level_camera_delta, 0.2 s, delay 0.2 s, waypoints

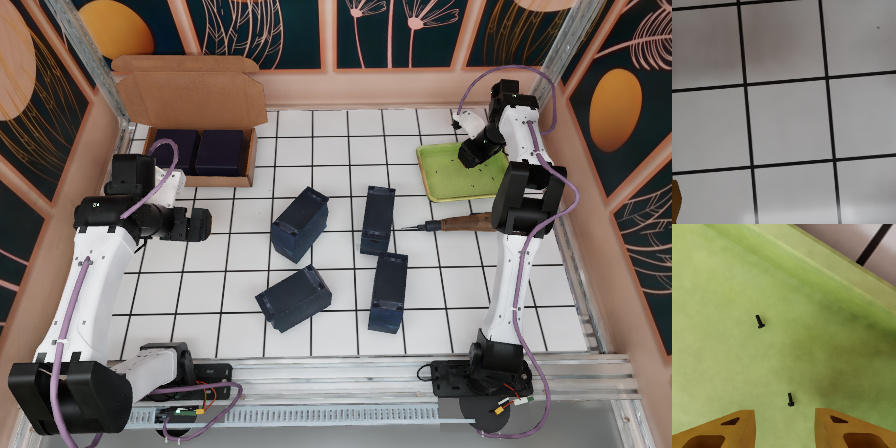R 342 894 702, -15 96 24, 80 -2 59, 23. L -314 752 429, 3 89 45, 100 0 -7, 91. Camera 939, 0 87 49, 100 0 0

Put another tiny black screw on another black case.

R502515500498497504501 L500500500500500500501
